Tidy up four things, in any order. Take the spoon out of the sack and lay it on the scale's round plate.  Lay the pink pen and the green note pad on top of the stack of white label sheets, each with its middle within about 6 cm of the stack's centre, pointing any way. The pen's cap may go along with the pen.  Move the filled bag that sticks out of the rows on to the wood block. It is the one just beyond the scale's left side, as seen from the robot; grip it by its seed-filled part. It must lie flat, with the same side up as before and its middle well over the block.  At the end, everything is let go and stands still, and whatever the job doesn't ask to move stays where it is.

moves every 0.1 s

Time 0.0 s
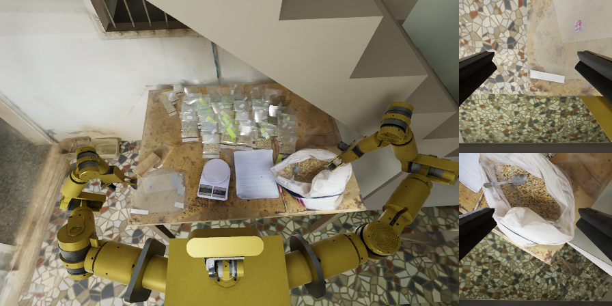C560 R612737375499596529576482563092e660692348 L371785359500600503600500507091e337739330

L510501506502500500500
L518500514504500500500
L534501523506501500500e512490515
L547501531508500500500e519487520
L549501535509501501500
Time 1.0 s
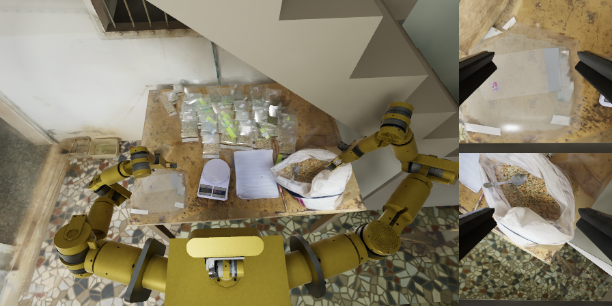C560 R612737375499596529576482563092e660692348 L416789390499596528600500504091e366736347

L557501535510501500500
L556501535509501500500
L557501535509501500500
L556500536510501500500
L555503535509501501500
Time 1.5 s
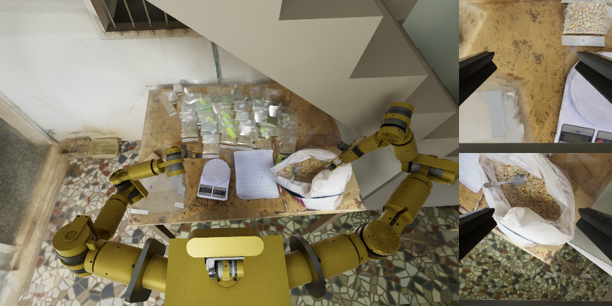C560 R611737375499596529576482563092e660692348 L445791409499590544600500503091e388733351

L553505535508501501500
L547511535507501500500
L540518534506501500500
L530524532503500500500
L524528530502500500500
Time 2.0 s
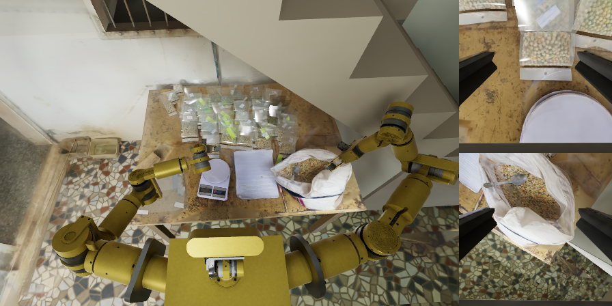C560 R611737375499596529576482563092e660692348 L467801428499586552600499502091e407731349

L516522524
L510516516
L504507509
L500499503
L500497503
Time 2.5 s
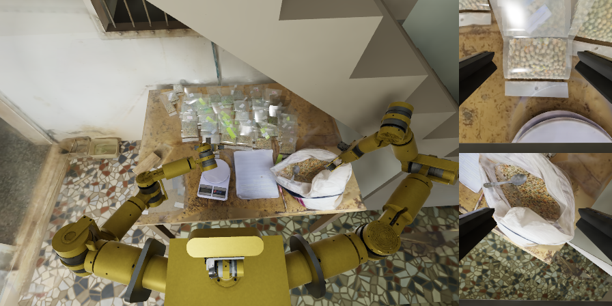C560 R611737375499596529576482563092e660692348 L470808434499585552600500502091e414730346

L500497503
L500497503
L500497503
L499498502
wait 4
L501505505
L501510510500502500500
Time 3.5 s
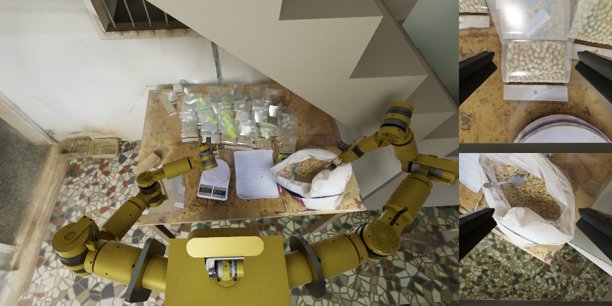C560 R611737375499596529576482563092e660692348 L470809436500585553600500501091e416730346

L501512511
L500514511
L501513509
L500512507
L500511506
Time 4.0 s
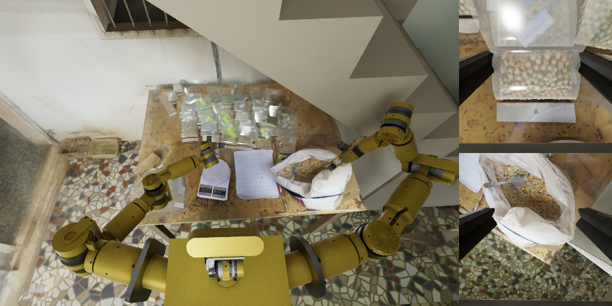C560 R611737375499596529576482563092e660692348 L470815441500585553600499500091e421729343

L501510505
L501506502500501500460e508496497
L501501499500501500460e500497501
L499499501500500501464e501497501
L500502499499500500469e504497499
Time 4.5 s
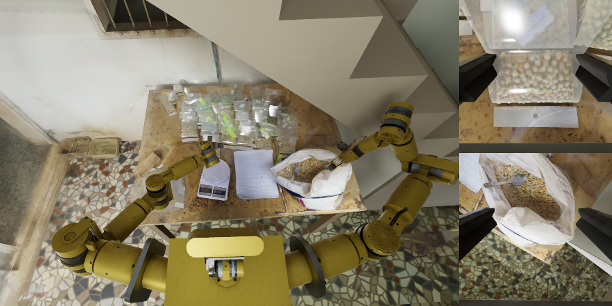C560 R611737375499596529576482563092e660692348 L471817443501585553600500499077e425728342

L498500501500500500469
L500502499500499500469
L499493499
L499484498e486493512
L496476501
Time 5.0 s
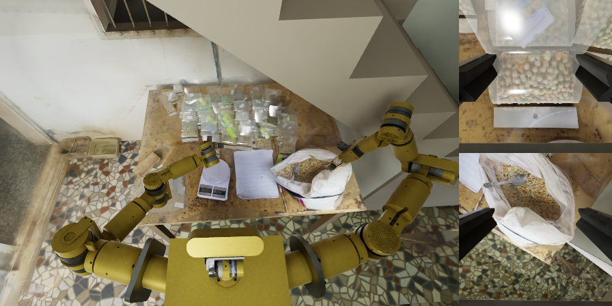C560 R611737375499596529576482563092e660692348 L470813441500585552600500500077e422727344

L491468504
L492472503
L493477502
L496488501
L499497502
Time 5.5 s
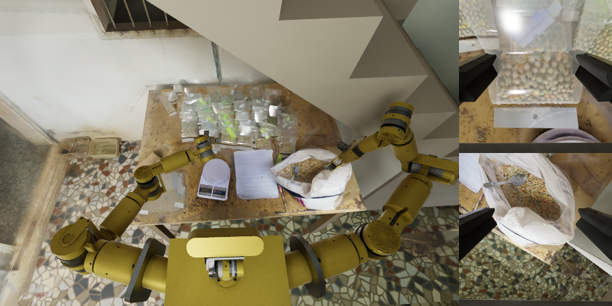C560 R611737375499596529576482563092e660692348 L467803442500585553600500500077e413723349

hold
hold
L491498497
L481496495
L464494493
L451492489
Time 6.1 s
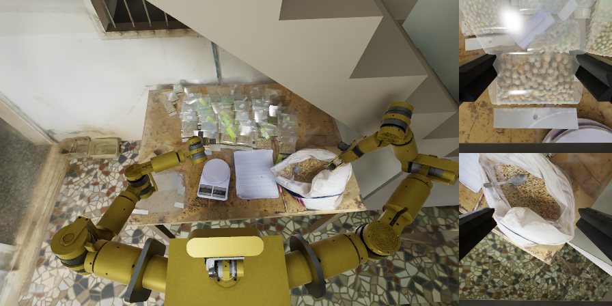C560 R611737375499596529576482563092e660692348 L458800438500585553600500499077e400726352

L441495488
L438497487
L437500486
L437502486
L436503485
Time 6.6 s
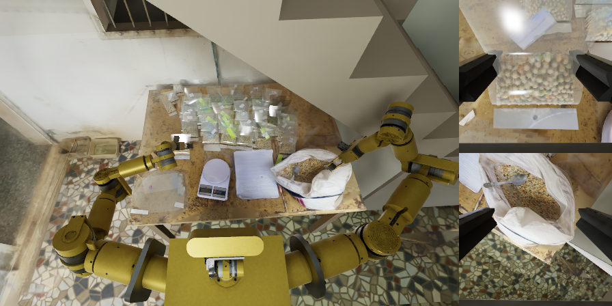C560 R611737375499596529576482563092e660692348 L427798429501585553600500499077e368731349

L436503485
L436504485
L436504484
L436504484
L436504484
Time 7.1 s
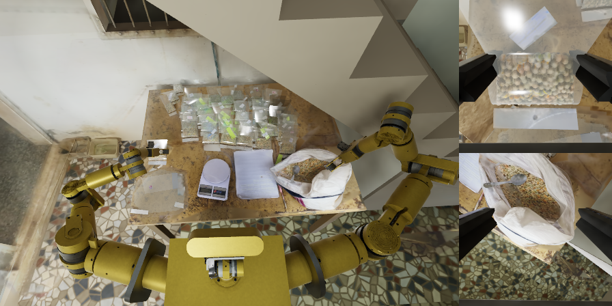C560 R611737375499596529576482563092e660692348 L396798421501585553600500499077e341733336

L443511486
L450518487
L466526490e479508474
L479531493e490512481
L493528493
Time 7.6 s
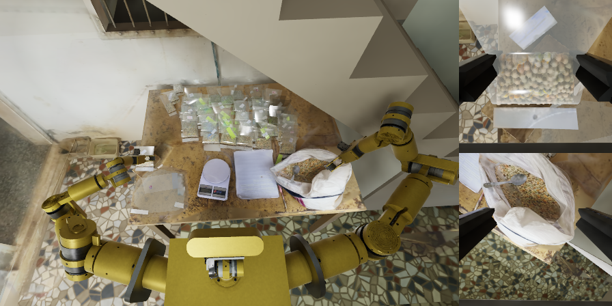C560 R611737375499596529576482563092e660692348 L379807416501585553600500499077e327734322

L497520495
L500511498499501500515
L500505498499501500515
L500502499499500500513
L500502499499500500505
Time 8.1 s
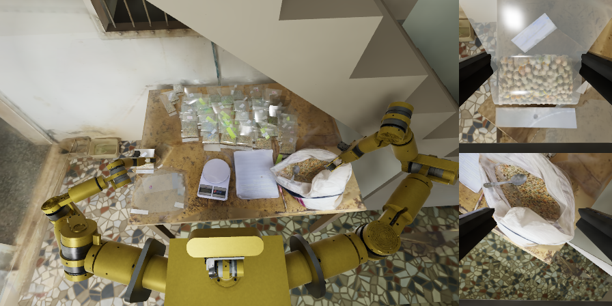C560 R611737375499596529576482563092e660692348 L379811415501585553600500499089e326735321

L501502499
L501502499
hold
R495505500500505501493 L500492494
R489509501500511502493 L499483489
R481516501500518503483 L498475484
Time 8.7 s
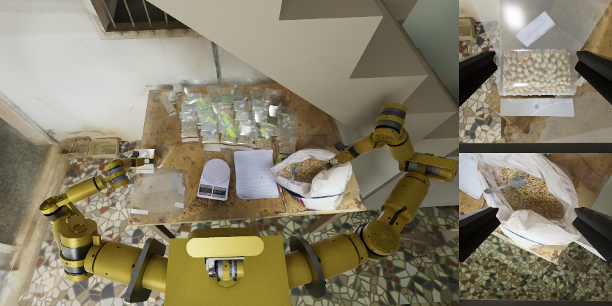C560 R608740375500596529584484552084e657692350 L378807412500585552600500499089e325734320

R475522501501524504488e485495510 L497471479
R472524501501525504480e482493511 L494470474
R474522502501526503487 L491471469e487495486
R471524502500526503480 L489473466e526564480
R470525500500525504488e470500516 L490477464497500500500
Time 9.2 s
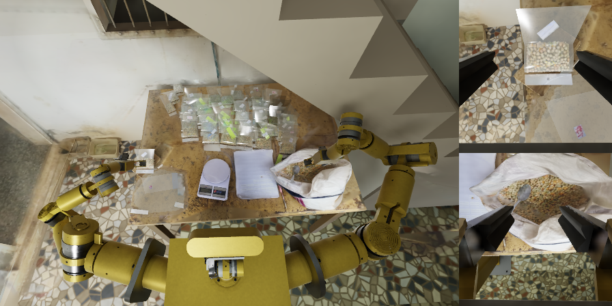C560 R594752376507596529600492501053e645693357 L371788399496584554600505498089e330740317

R481515499500513502493e488492505 L503497466497498495500e690629505
R485515501500514501487 L513501472499498492500e716578518
R476523503501525504488 L515514458493497491500e704521527
R483517500500513502492 L523523455490499491500e659491523
R486525501500511502490e491506504 L531524463491501491500e606483514
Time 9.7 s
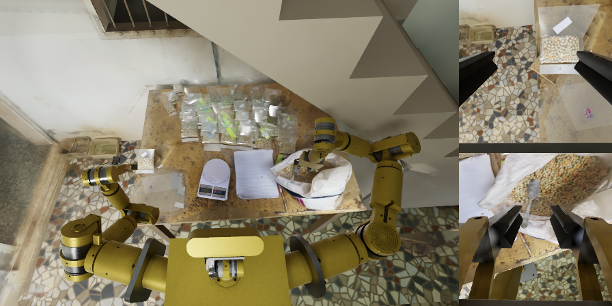C560 R584762377511596527595498470035e635695361 L367784391495584555600505500089e391766326

R483540506500520504490e488515504 L531514482495502492500e554487505
R492545507499514501491 L517502499499501496500
R499546506499506500500 L502500500
R502535504
R504525502
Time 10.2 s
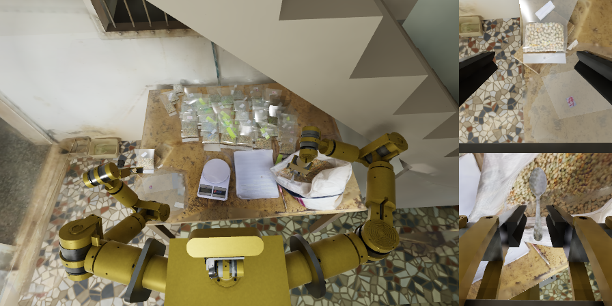C560 R580782381512596525589501454025e634704362 L373786389500585553600500499089e404763328

R503513501
R502504499
hold
hold
R501507502
R503515503500501500500
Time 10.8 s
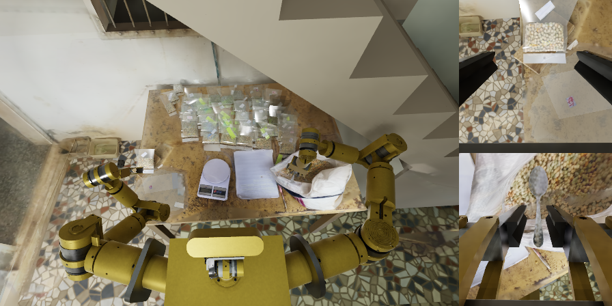C560 R581786382512596525589501454025e635707361 L373786389500585552600500499089e404763328

R504519502
R504520503
R504519503
R504519503
R504517502
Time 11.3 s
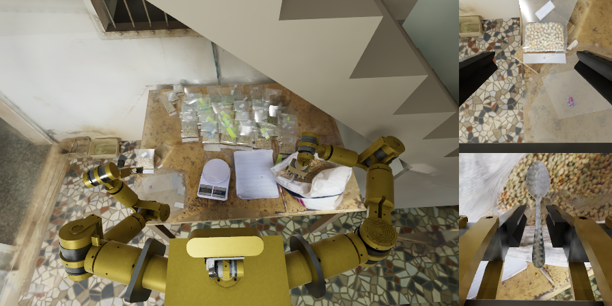C560 R583796384513596525588501453025e637711360 L373786389500585552600500499089e404763328

R504515501
R502509501500501500475e502499499
R501503500500501500475e501496500
R501499501500500500487
R500499500500500500493
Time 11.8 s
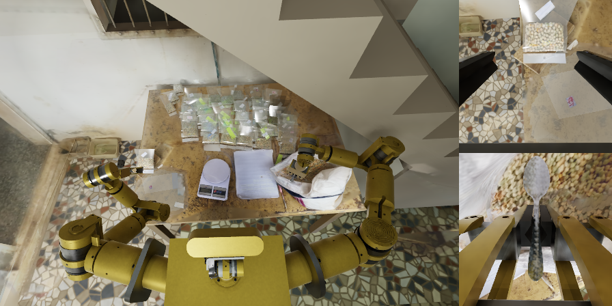C560 R583799384513596524588500452007e638711359 L373786389500585552600500499089e404763328

R500500500500500500493
R500500500500500500493
R500492497
R499485494
R497477493
R495472491
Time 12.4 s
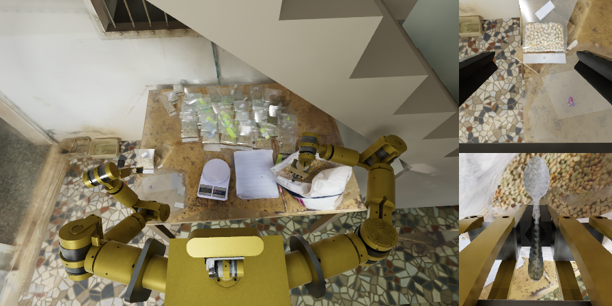C560 R584792381514596524588499452007e637708360 L373786389500585552600500499089e404763328

R492467490
R491464489
R491471493
R493479496
R497490498e498488501
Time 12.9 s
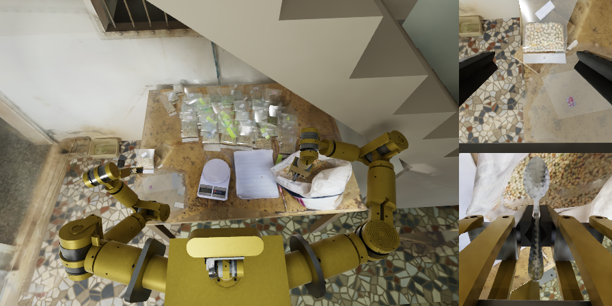C560 R580778376513596524588500452007e632701362 L373786389500585552600500499089e404763328

R498497500e501492500
hold
hold
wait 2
R491499502502495500493
R481498504505491500493
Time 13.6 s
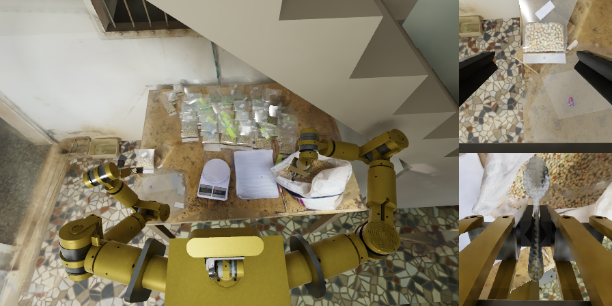C560 R578778377512596527590501456007e630699363 L373786389500585552600500499089e404763328

R463497505509483499494
R449496507511477499493
R441497508511476499494
R439499509511477499493
R438503508510479499493e459497503
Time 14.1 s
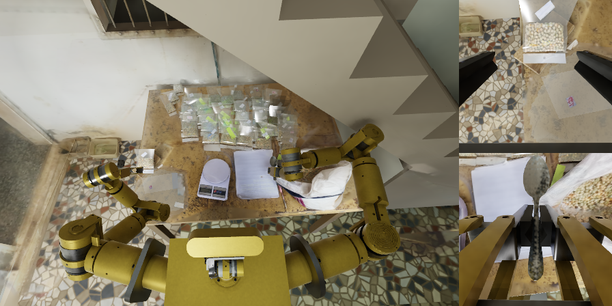C560 R550777381497588548600506495007e611699366 L373786389500585552600500499089e404763328

R438506508509482499493e460499501
R440508510508485499493
R440512509506487499493
R441514509505488499493
R441514509505489500494
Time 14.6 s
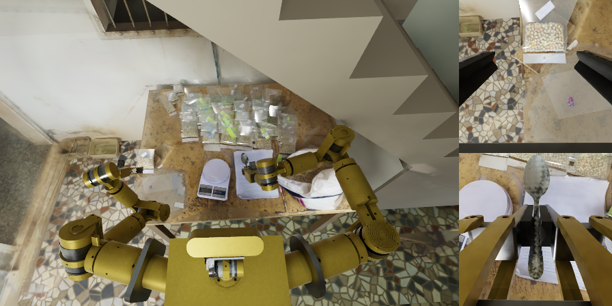C560 R517781387484580557597504522007e592702364 L373786389500585552600500499089e404763328

R441515510505489500493
R442515510505489499494
R447517509505491499494
R450520507504492500494
R462525504502494500494
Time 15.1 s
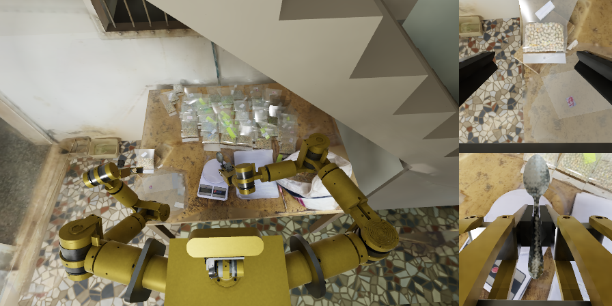C560 R488790393473575561592501539007e576710359 L373786389500585552600500499089e404763328

R473529503e482526488
R480530503e485527488
R485531500
R492523499
R498517497
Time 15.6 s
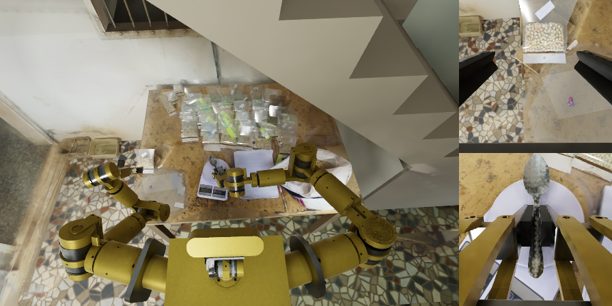C560 R480803394473575561592501540007e570720354 L373786389500585552600500499089e404763328

R500508499500499499528
R500502499500499499529
R500500500500500500523e501506499
R500500500500500500505e501506499
R500501498
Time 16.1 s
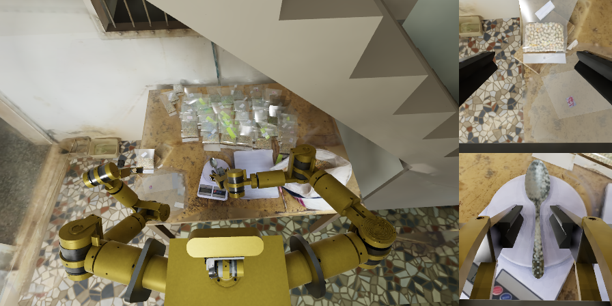C560 R480805394473575561591500541034e570722353 L373786389500585552600500499089e404763328

hold
hold
hold
R501491497
R503482493
R514473494498503500500
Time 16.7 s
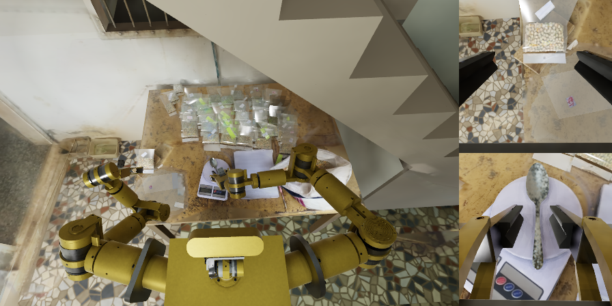C560 R482800392474576560592500540034e572720354 L373786389500585552600500499089e404763328

R526468496496505499500
R540482510493508498500
R552498523490512497500
R559505528489513497500e534500512
R559507528488513497500e533502510
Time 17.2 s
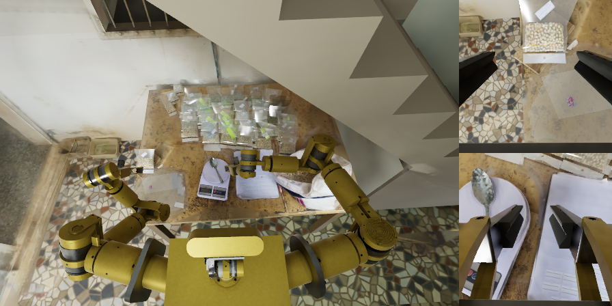C560 R506796399488586550597500524034e583714361 L373786389500585552600500499089e404763328

R560510527488514497505
R559509527489514497505
R559508526488514496505
R559507526488514497500
R556508524489514498500
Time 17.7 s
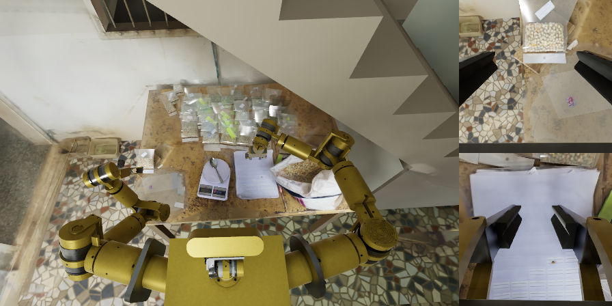C560 R536801413505595530600495500039e596712364 L373786389500585552600500499089e404763328

R555509521489513498500
R550509518489512500500
R547509515489512502500
R546511512489512504500
R544511510489512505500
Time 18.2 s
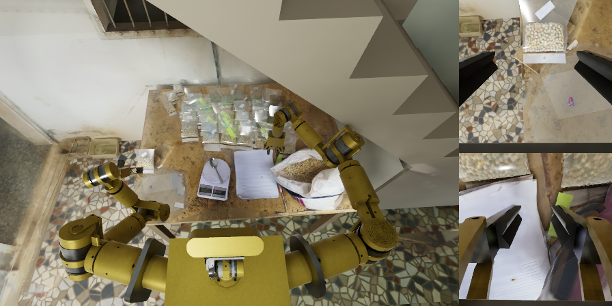C560 R562807422507600507598495480039e601710365 L373786389500585552600500499089e404763328

R534514505492509504500
R522516501496506503500
R514516499498503501500
R509516497
R504509497
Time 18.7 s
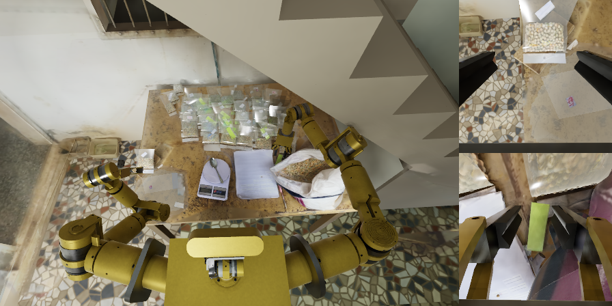C560 R571814423504600501596497472039e603712365 L373786389500585552600500499089e404763328

R502503498
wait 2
R500501500
R501502500
R501502500
R501502500
R500502499
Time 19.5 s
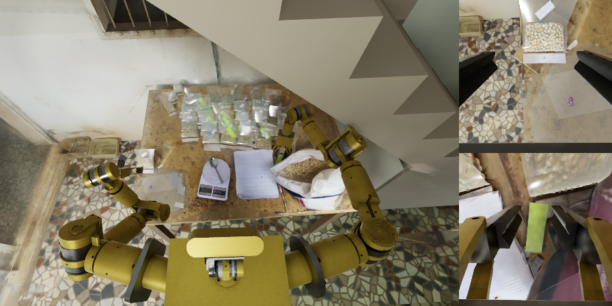C560 R572815423504600501596497473039e603712365 L373786389500585552600500499089e404763328

R500503499
R501503500
R501502500
R501502500
R501503500
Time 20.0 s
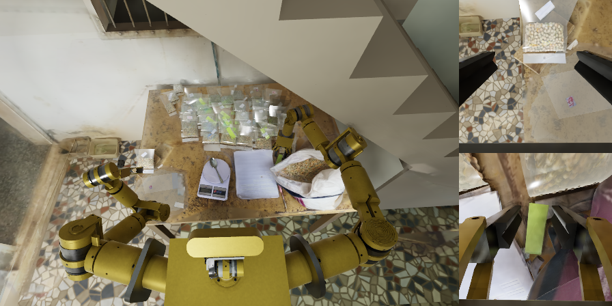C560 R572816423504600501596497473039e603713365 L373786389500585552600500499089e404763328

R500502499
R500502499
hold
R500502500
hold
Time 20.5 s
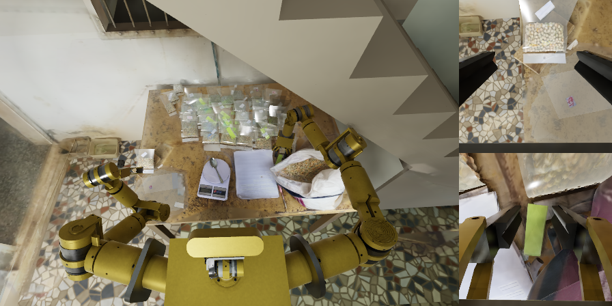C560 R572817423504600501596497472039e603713365 L373786389500585552600500499089e404763328

R500502500
hold
R500502499
R500500500
R500500500
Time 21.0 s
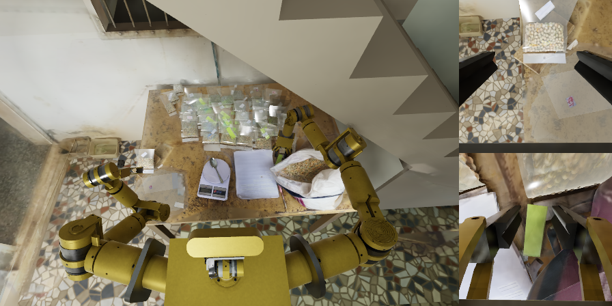C560 R572817423504600501596497473039e603713365 L373786389500585552600500499089e404763328

R499500499
R500499499
hold
R501500500500500500461
R501500500500500500461
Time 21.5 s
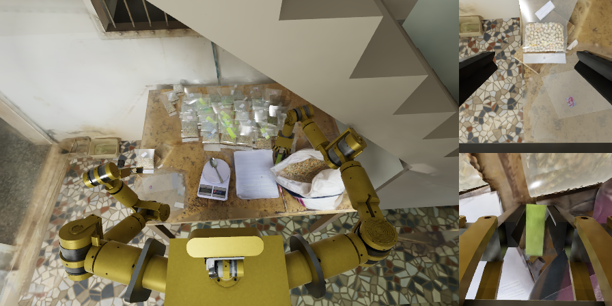C560 R571816423503600501596497473026e603713365 L373786389500585552600500499089e404763328

R500500500500500500474
R500500500500500500476
R500500500500500500476
R500500500500500500476
R499494500
R498488500
R499492501
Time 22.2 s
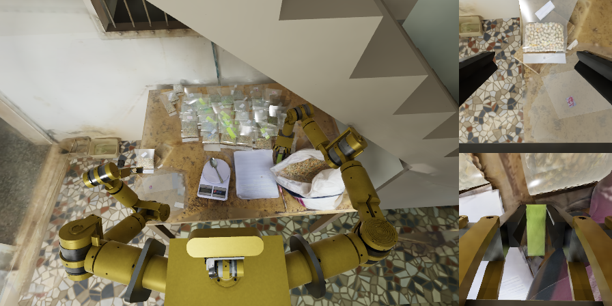C560 R571814423504600501596497473025e603712365 L373786389500585552600500499089e404763328

R500497501
hold
hold
hold
R491496502
R483492503500499500490
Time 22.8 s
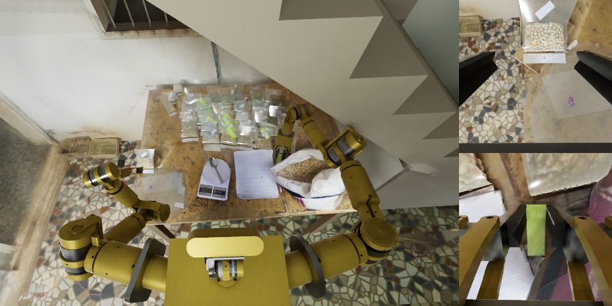C560 R570813423504600501596496472024e602711365 L373786389500585552600500499089e404763328

R472488499502495500490
R465487496504491499490
R464491490503491499490
R462494484501493500490
R463496481500494500490
